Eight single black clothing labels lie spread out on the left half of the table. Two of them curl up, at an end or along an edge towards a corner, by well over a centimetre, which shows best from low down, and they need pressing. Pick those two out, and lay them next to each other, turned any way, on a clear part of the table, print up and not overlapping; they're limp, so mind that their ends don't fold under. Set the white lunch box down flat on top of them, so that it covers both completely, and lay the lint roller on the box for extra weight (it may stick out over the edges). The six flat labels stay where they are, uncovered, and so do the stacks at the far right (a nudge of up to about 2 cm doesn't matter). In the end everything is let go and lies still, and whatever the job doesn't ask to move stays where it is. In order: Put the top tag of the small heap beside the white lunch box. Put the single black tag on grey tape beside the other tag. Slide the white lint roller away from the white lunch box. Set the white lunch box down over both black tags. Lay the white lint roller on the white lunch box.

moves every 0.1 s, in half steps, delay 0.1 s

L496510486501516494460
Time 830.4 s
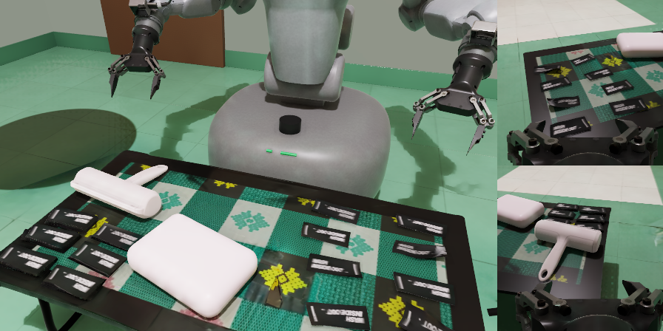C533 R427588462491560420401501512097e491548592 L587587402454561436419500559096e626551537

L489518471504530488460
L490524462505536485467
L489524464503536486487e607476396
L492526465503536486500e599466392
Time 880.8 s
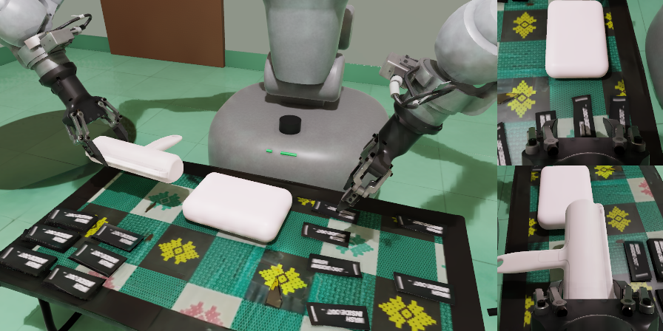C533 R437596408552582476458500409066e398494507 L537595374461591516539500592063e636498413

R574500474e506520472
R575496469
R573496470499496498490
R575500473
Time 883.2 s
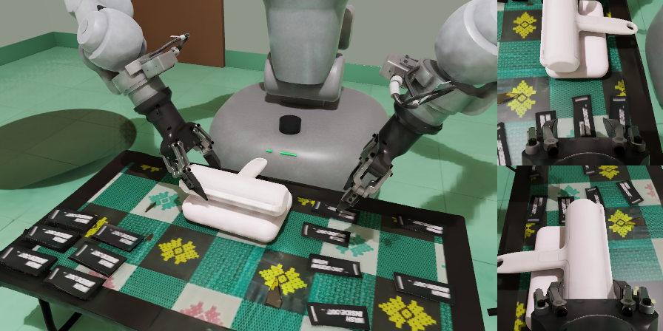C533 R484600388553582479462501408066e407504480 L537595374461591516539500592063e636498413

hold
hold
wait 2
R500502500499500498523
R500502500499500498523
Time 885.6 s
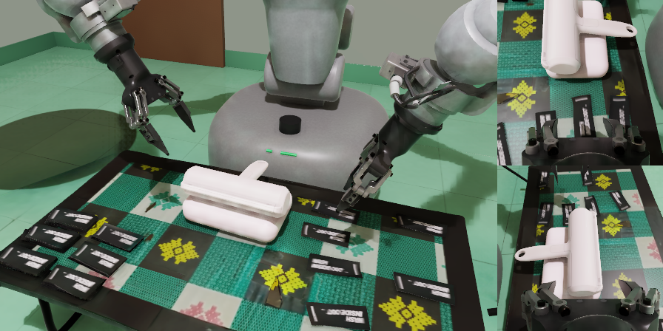C533 R470579394553582478462500407088e401494493 L537595374461591516539500592063e636498413

hold
hold
hold
hold
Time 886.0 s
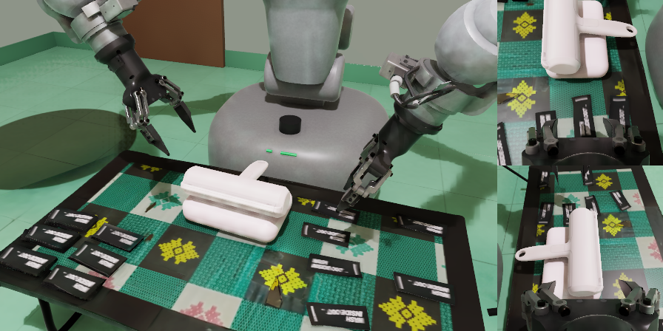C533 R470580394554582479462500407088e401494493 L537595374461591516539500592063e636498413

hold
hold
hold
hold
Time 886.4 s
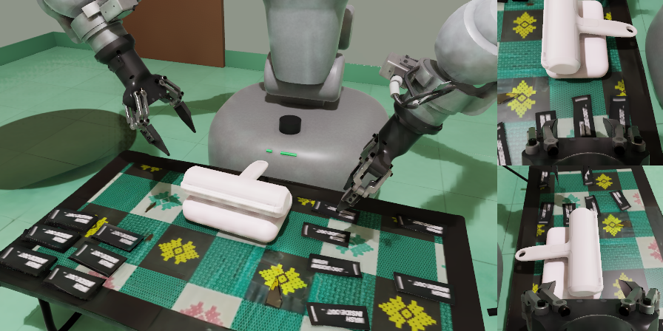C533 R470580394554582479462500407088e401494493 L537595374461591516539500592063e636498413

done
